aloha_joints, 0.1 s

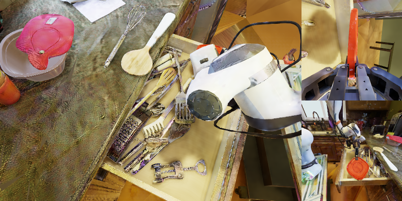R joints 54 16 -48 -137 -39 111 55, 384 -134 -13, -34 -75 -56, -25 -50 83, 11. Camera 593 288 514, 3 -45 -89, -100 -7 0
[0.939, 0.282, -0.835, -2.387, -0.673, 1.944, 0.962, 0.12]

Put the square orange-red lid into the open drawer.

[0.896, 0.346, -0.805, -2.408, -0.612, 2.032, 0.959, 0.03]
